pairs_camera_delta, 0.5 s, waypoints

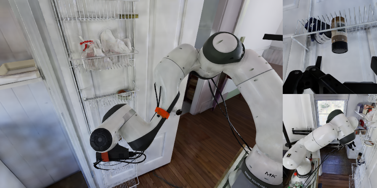R -141 207 734, -6 22 97, -100 4 -7, 85. Camera 647, 0 -85 -52

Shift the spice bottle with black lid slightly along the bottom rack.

position x=-8 y=+26 z=+117 rotation rx=+0.1 ry=+2.6 rz=+1.7 grip=-15
